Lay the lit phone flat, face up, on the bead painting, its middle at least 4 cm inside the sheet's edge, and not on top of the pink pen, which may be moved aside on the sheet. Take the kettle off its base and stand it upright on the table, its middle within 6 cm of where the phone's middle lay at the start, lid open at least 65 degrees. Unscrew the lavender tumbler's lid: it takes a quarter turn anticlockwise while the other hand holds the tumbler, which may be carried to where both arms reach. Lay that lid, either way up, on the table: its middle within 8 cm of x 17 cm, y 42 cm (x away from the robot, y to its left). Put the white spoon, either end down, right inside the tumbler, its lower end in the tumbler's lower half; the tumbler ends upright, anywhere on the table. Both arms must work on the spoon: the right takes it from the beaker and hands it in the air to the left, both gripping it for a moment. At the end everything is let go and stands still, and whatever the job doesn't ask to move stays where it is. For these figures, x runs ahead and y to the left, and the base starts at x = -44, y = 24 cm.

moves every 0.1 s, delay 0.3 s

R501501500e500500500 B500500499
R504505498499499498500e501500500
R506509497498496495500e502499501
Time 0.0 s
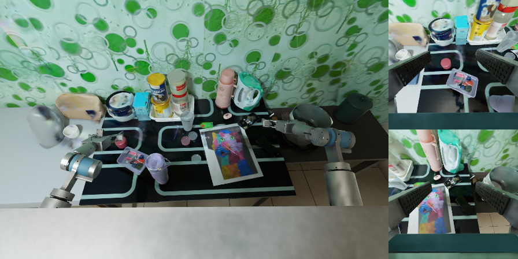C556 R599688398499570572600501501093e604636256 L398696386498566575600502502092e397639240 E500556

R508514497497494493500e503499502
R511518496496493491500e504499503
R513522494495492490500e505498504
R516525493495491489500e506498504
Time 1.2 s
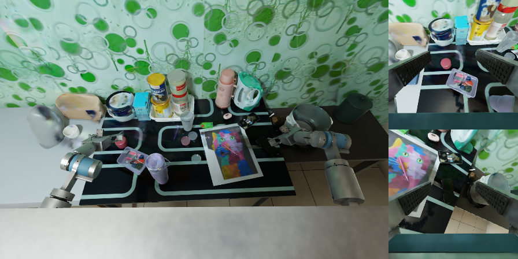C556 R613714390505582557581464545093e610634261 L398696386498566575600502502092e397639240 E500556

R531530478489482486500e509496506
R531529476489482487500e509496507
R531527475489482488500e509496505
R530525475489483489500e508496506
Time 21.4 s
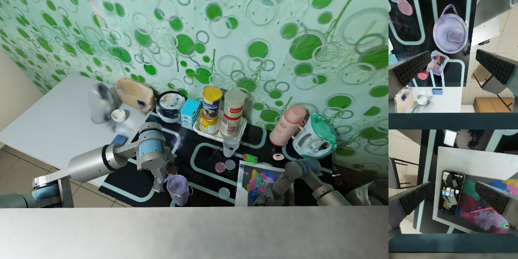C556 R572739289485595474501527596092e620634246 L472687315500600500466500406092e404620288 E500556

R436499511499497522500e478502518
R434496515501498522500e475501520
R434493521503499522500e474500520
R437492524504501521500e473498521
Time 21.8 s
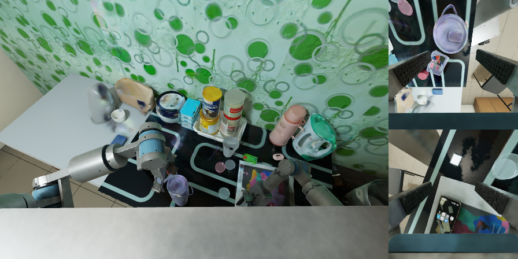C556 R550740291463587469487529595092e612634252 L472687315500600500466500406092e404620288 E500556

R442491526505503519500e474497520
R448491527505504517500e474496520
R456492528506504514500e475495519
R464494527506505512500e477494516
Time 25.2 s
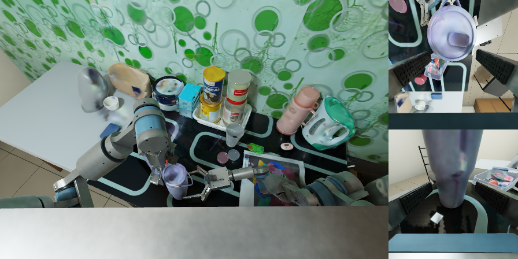C556 R484712313404526487486499599092e578626280 L476671315500600499466499406092e421623285 E500556

R495502499 L501502500
R495503499 L501503499
R495502500 L501502500
R496502499e502499503 L501502500
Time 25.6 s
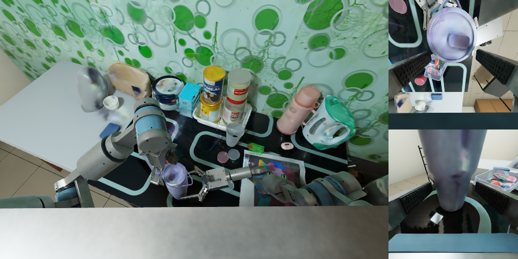C556 R483710308404526487486499599092e578624275 L478668310500600499465499406092e422621280 E500556

R496501499e502499503
R495501499 L500502499
R497502500 L501502499
R496502500 L501502500
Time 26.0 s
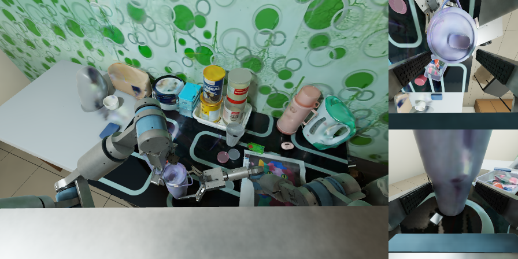C556 R480709308404526487486499599092e577623275 L478668310500600499465499406092e422621280 E500556

R496501499 L501502500
R496502499 L501502500
R496502499
R496502499 L500502500
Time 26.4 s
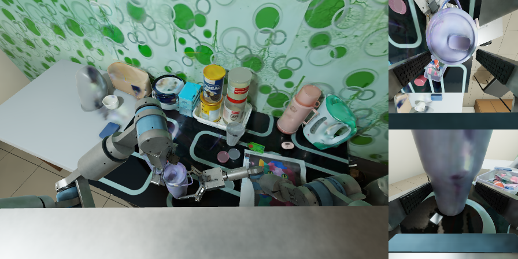C556 R480709308404526487486499599092e577623275 L478668309500600499465499406092e423621280 E500556

R498501500 L500502499
hold
hold
hold
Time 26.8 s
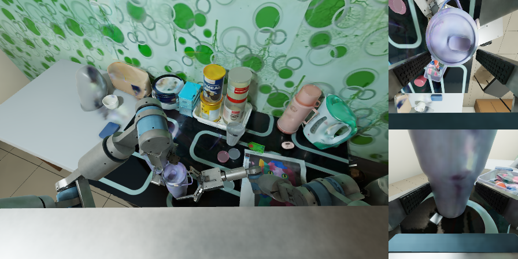C556 R478709308404527487486499599092e577623275 L478668309500600499465499406092e423621280 E500556

hold
R500500500500500500460 L500500500500500500460
R499500500500500500460 L500500500500500500460
R499501500500500500460 L501498500500500500460
R500501501500500500460 L501499500500500500460
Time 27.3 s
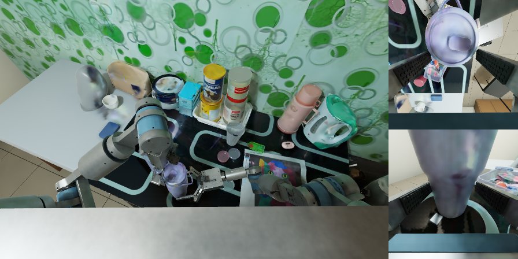C555 R478706314404526487486499599087e577620281 L478665316500600499466499406088e423618287 E500556

R500500501500500500460 L500500500500500500460
R500500500500500500460
hold
hold
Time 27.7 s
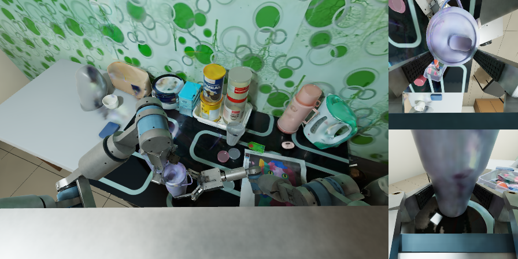C555 R478706313404526486486499599074e576620281 L478665316499600499466499406084e424618286 E500556

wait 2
L500500498500491500490
L500500497500483500490
L499500496500481500490
L499500496500481500490
L500500496500481500490
L500500496500481500490e502502497
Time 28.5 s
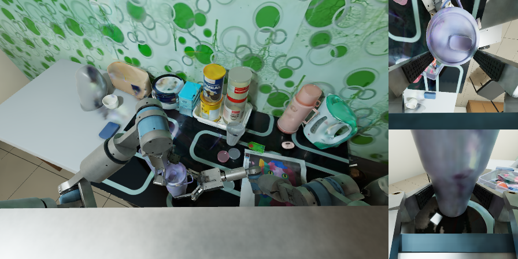C555 R478706313404526486486499599074e576620281 L478664315499600499484499401084e425619284 E500556

L501500495500481500490e500501498
L501500496500481500490
L501500496500481500490
L501500496500481500490
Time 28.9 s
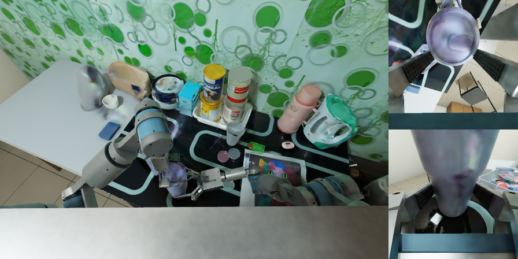C555 R478706313404526486486499599074e576620281 L478664313499600499514499401084e428621281 E500556

L502500496500481500490e501501498
L502500496500481500490e499500500
L501500497500482500490
L502500496500482500490
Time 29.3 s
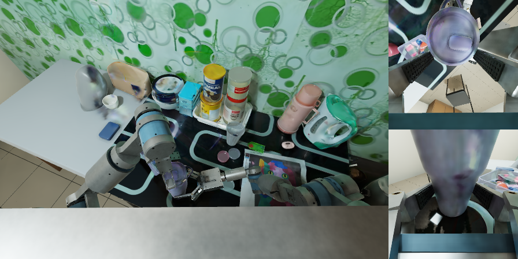C555 R478706313404526486486499599074e576620281 L478664311499600499539500408084e430622278 E500556

L503500497500481500490
L503500497500481500490e501500499
L503500497500481500490e498500502
L503500498500482500490
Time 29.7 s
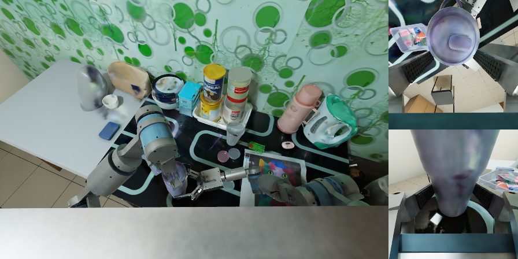C555 R478705313404526486486499599074e576620281 L479664310499600499563500422084e432623276 E500556

L503500498500482500490
L503500497500482500490
L503501498500481500490e501500501
L504501498500481500490e498499504
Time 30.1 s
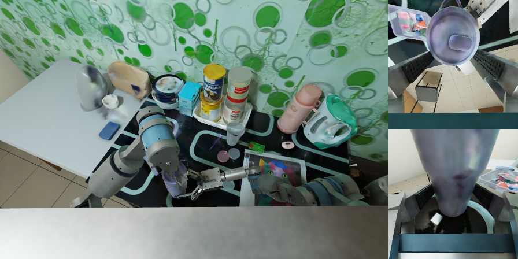C555 R478706313404526487486500599074e576620281 L481663309500600500583500444084e434623275 E500556

L504500499500482500490
L504500499500482500490
L502494499500490500490
L500489500e496494515
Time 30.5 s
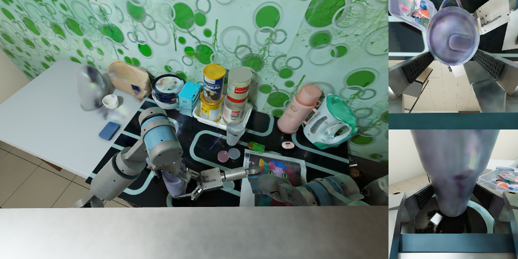C555 R478706313404526486486500599074e576620281 L482663308500600500595500470084e436623274 E500556

L500487501e492492520
L499486501
L499486500
L500486500e498491515
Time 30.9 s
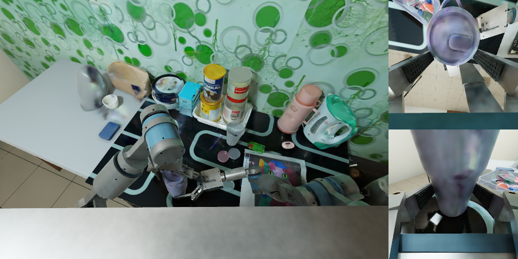C555 R478706313404526486486499599074e576620281 L483660308500600499599500483084e437621275 E500556

L500486500e495490519
L499489501
L500495501
Le497498504
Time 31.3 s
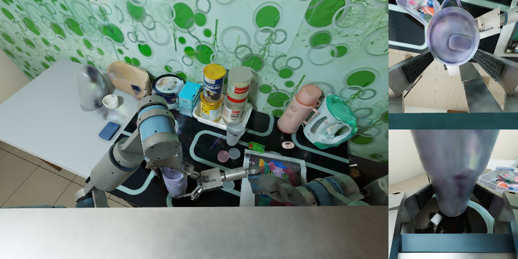C555 R478706313404526486486500599074e576620281 L484654307500600499599499483084e437618280 E500556

Le497499504
hold
hold
hold
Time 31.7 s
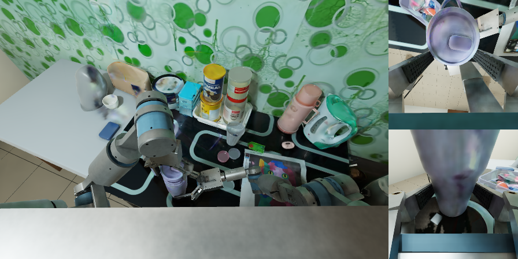C555 R478706313404526486486500599074e576620281 L483652308500600499598500483084e436617283 E500556

R500501500500500500520
R500501500500500500520
R500500500500500500519
R500500500499500500506
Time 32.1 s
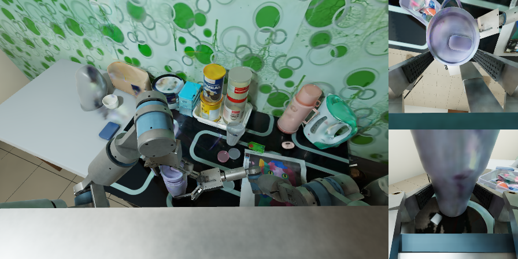C555 R478706313404526486486499599074e576620281 L483652308500600499598500482084e436616284 E500556

hold
hold
hold
hold
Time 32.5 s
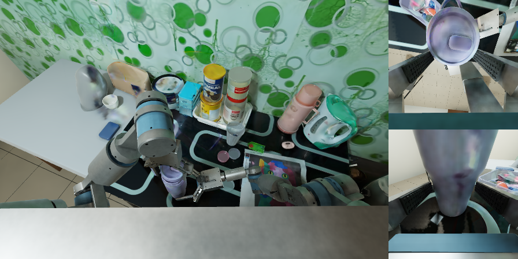C555 R478706313404526487486500599092e576620281 L483652308500600499598500482084e436616284 E500556

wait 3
Re500501500
R501498500e501502498
R502495501499500501500e504504496
R503494502498500501500e505505495
R506493502497500501500e508507492
R508491502497499501500e511511487
R513493501497499500500e512511486
R515491502497499499500e515512483
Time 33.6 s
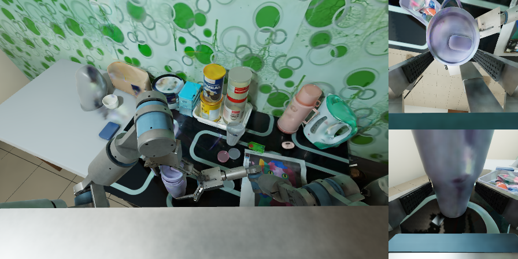C555 R478703314404524486486502599092e577621280 L483652308500600500598500482084e436616284 E500556

R519493499497499499500e516510483
R525496500496500497500e514509483
R528496499495500496500e514511478
R534498498495501494500e515511477
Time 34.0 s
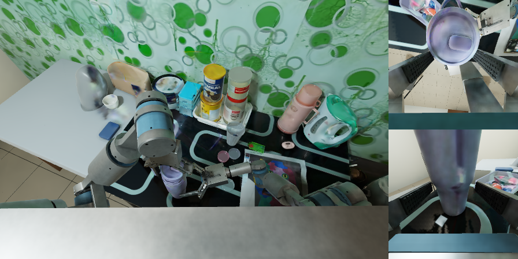C555 R484698315404524483485508599092e583626273 L483652308500600500598500482084e436616284 E500556

R538500496495501492500e516511474
R542503493495501490500e518510474
R546505492495502488500e519509474
R551506491494503487500e519508473
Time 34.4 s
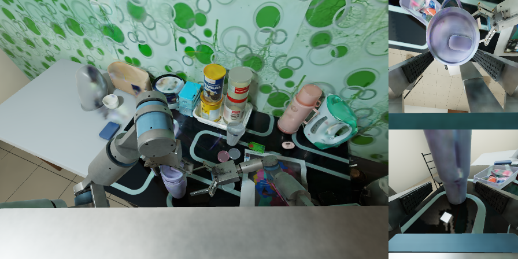C555 R498696315406530482487518598092e590630265 L483652308500600500598500482084e436616284 E500556

R554507489494504485500e519506474
R558508488494505483500e520505472
R560508486494506482500e520504472
R563506485494507481500e519502472
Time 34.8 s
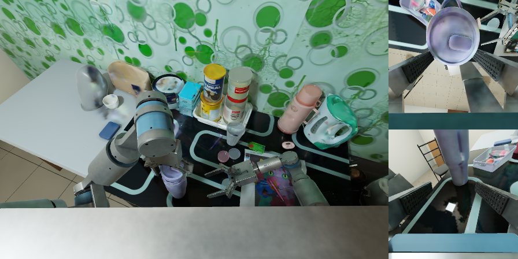C555 R518698312413547483496528596092e598633254 L483652308500600500598500482084e436616284 E500556

R564505484494508480500e519501472
R564503484495509480500e519500473
R563501483496510480500e518498473
R562498483496510480500e517497474
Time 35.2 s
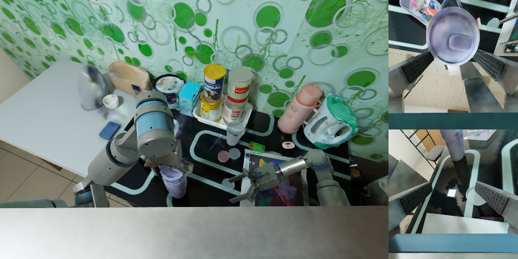C555 R544700307428568486516536592092e606634242 L483652308500600500598500482084e436616284 E500556

R558495484497510481500e516496477
R557492484498511482500e516496477
R552491484498511483500e514495478
R547490485499510484500e513495481
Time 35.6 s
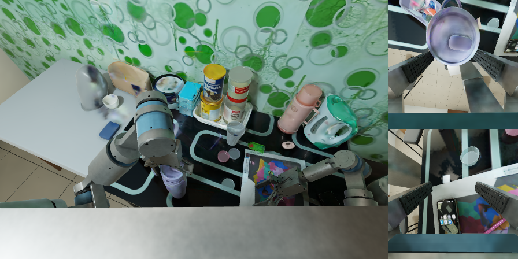C555 R567699301446584491537534587092e613634233 L483652308500600500598500482084e436616284 E500556

R542488487500509486500e512495483
R537488488500509487500e510495485
R530489490500507489500e508496488
R523491492501505492500e507496490
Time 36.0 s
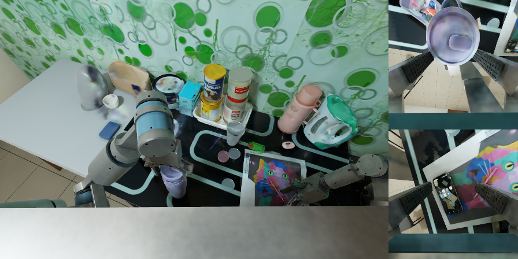C555 R588695295467594497558523578092e618632225 L483652308500600500598500482084e436616284 E500556

R516494494501504494500e505497492
R509497496500503497500e503499495
R504499498e501500499
hold
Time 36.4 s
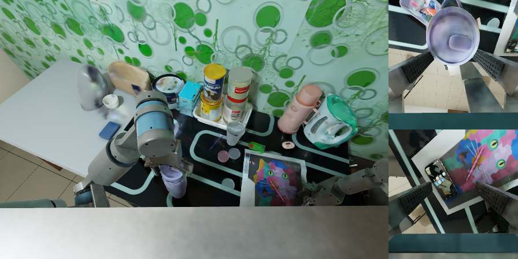C555 R601691292481598500569513571092e622630220 L483652308500600500598500482084e436616284 E500556

hold
hold
hold
L507498517503503500490e500493510
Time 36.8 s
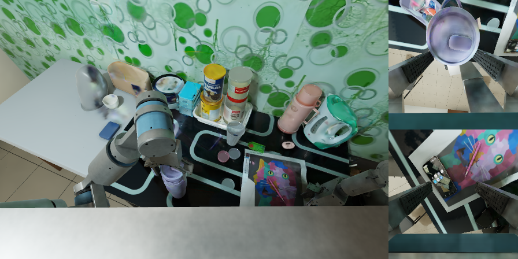C555 R602690291482598500570513570092e622630219 L483652308500600500598500482084e436614286 E500556

L521491554510510500490e498477529
L528482582515515499490e497463541
L521481571513511499490e496468533
L508490533506504500490e498484515
L502497506
hold
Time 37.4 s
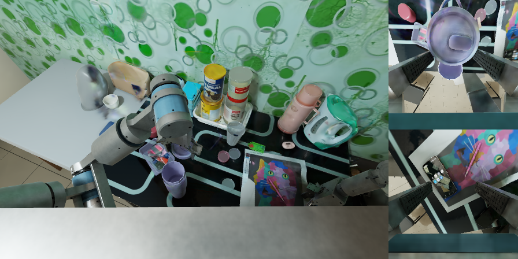C555 R602690291482598500570513570092e622630219 L493646334503599516594503466084e435607295 E500556

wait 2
L502504501e499501500
L507513503499504500490e499502499
L512525506498509500490e498503498
L516537508497512500490e497505498
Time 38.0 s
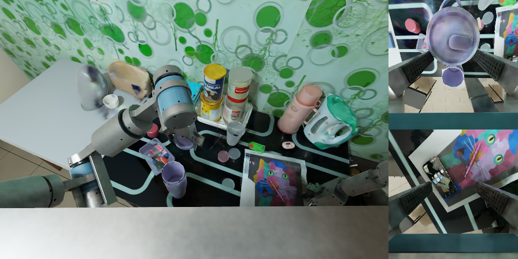C555 R602690291482598500570513570092e622630219 L493646336502598517594504465084e435604297 E500556

L518547510497514500490e496505497
L518555511497516499490e496506497
L515562511497517499490e495507496
L510567510498517499490e495507496
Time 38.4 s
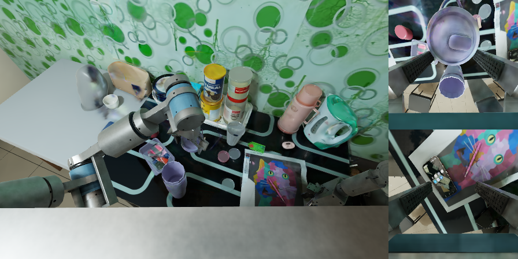C555 R602690291482598500570513570092e622630219 L500661339505599513586502449084e434605297 E500556

L504568510499517499490e495507495
L498567509499516499490e495507496
L494562507500514499490e496506496
L490555506501512499490e496506496
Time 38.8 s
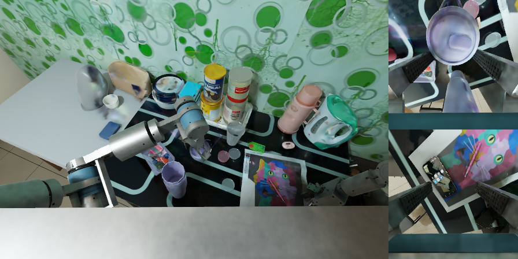C555 R602690291482598500570513570092e622630219 L505685344509599509571500430084e432608295 E500556

L489546505501511500490e497504497
L490534503501508500490e499502498
L495519501501504500490e499502499
L498507500e500501500
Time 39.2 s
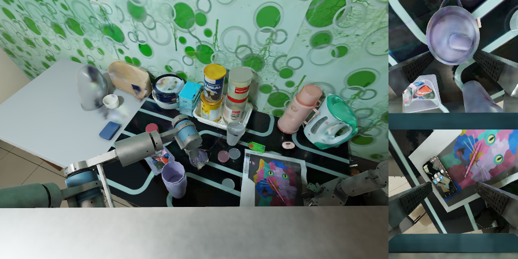C555 R602690291482598500570513570092e622630219 L502710347512599507555499416084e430610294 E500556

hold
hold
hold
hold
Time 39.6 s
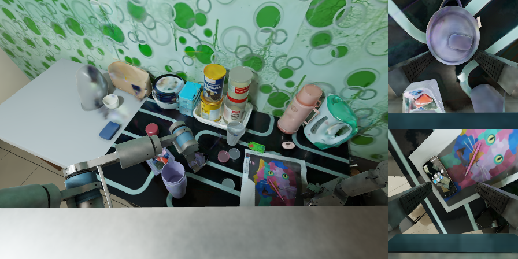C555 R602690291482598500570513570092e622630219 L500717347512599507550500413084e430611293 E500556

L499500500500500500514
L499500500500500500511
L497495499500500500510
L496489497499500500505e496509491
L494487497e496511490
L495488496
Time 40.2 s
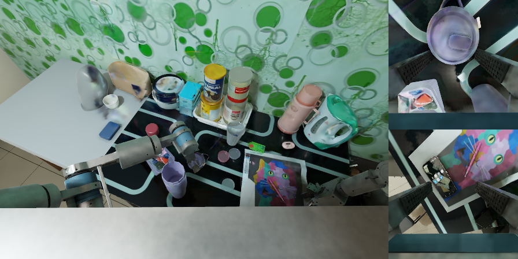C555 R602690291482598500570513570092e622630219 L499716347512599507550500413092e429611293 E500556

L495488497
L495491498
L497497499
hold
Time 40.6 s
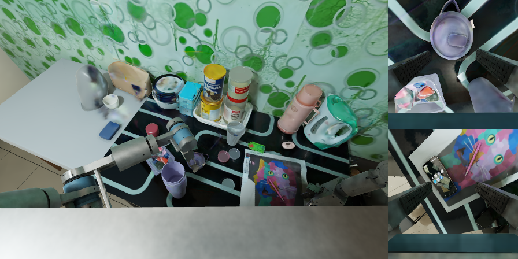C555 R602690291482598500570513570092e622630219 L498711346512599506550500413092e428614291 E500556

hold
hold
R499497500500500500460
R500494500500500500460
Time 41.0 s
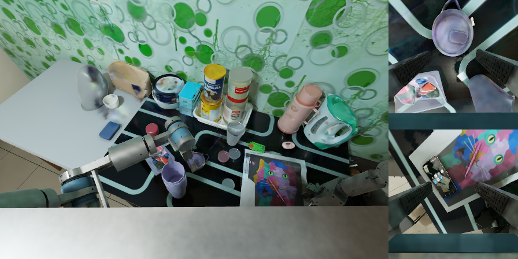C555 R602690291482598500570513570092e622630219 L497710346512599506550500413092e426614291 E500556

R500496500500500500460
R500499500500500500461
R500500500500500500478
R500500500500500500491
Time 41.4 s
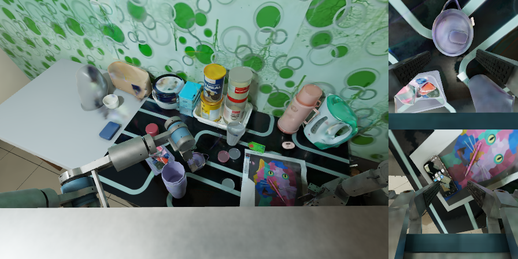C555 R602689291482598500570513570054e623630220 L497710346512599506550500413092e426614291 E500556

hold
hold
R504501506501502500500e500501501
R514504521503510499500e499501505
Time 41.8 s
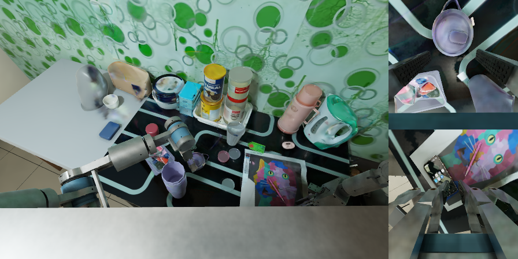C555 R602689291482598500570513570022e623630220 L497710346512599506550500413092e426614291 E500556

R529506539505519498500e498503510
R545508555508527497500e496503516
R561508564510534497500e495504519
R577508568512540498500e495504523
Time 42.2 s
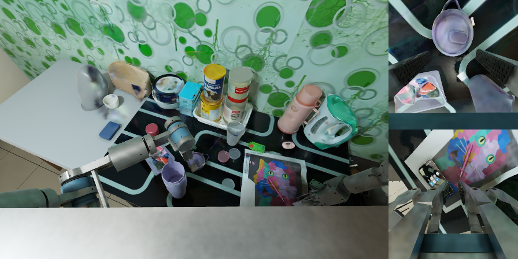C555 R609690299484599507580508560022e622630223 L497710346512599506550500413092e426614291 E500556

R590507565513544498500e495503526
R596508555513546499500e495502528
R600510544513546500500e494501530
R600514532513546501500e494500532
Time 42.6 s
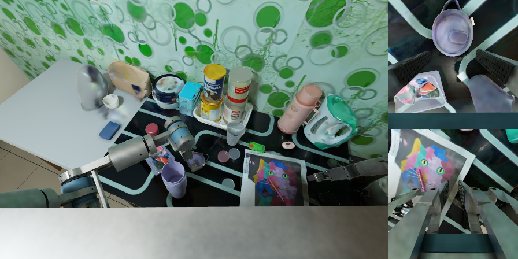C555 R636693324496596526599500514022e621631230 L497710346512599506550500413092e426614291 E500556

R593517521513544501500e495498531
R582521511512540502500e495497530
R568524505511536503500e496496530
R552526502510532503500e496495527
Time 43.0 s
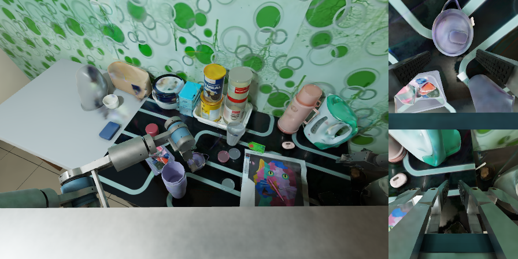C555 R678698342520590540584505446022e618631243 L497710346512599506550500413092e426614290 E500556

R538525501509527503500e496495524
R526523501508522503500e497495520
R517520502507517503500e497496516
R509515503506512502500e498497512
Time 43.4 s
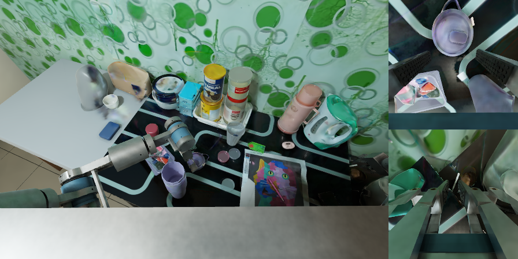C555 R706708344537585539545520413022e617630254 L497710346512599506550500413092e426614290 E500556

R504508503503506501500e499498506
R501503501e500499503
hold
hold
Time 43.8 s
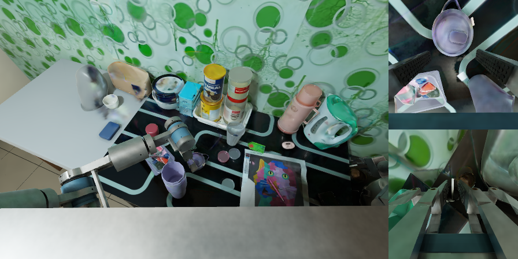C555 R712716345542582537523530407022e615628260 L497710346512599506550500413092e426614290 E500556

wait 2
R502503501e502499501
R505509505e508497505
R509515508e516493508
R513518510e522490510
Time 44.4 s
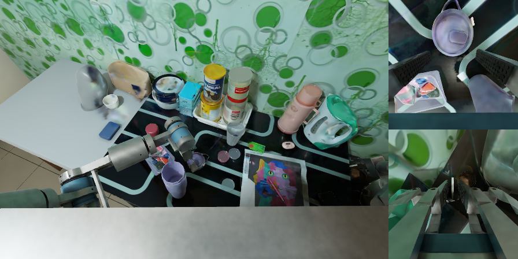C555 R712717345542583537522531407022e617627262 L497710346512599506550500413092e426614290 E500556

R513519511e525488511
R512518510e525486511
R509516508e523487509
R506511506e518489507
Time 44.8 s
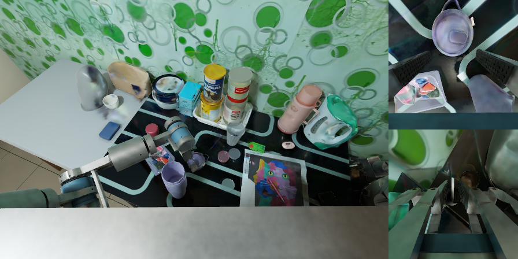C555 R716725349542583537522530407022e623624265 L497710346512599506550500413092e426614290 E500556

R504506503e511493504
R502502502e505497502
hold
hold
